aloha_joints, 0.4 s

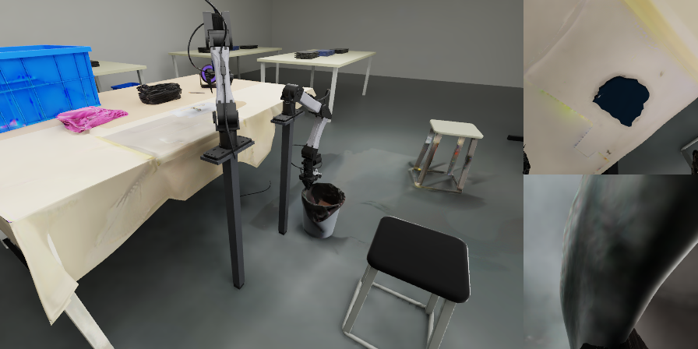R joints -104 210 96 24 5 3, -66 -422 253, -10 3 -99, -95 29 11, 4. L joints -46 122 114 -80 0 -1, 288 -71 880, 2 -2 -100, -71 -70 0, 79. Camera -564 879 1143, 47 -73 -50, -84 -54 0
[-0.810, 2.128, 1.988, -1.402, 0.001, -0.023, 0.85, -1.807, 3.663, 1.674, 0.415, 0.096, 0.059, 0.04]

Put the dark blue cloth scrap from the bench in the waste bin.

[-0.817, 2.118, 1.974, -1.427, 0.005, -0.012, 0.85, -1.808, 3.663, 1.678, 0.411, 0.072, 0.066, 0.00]
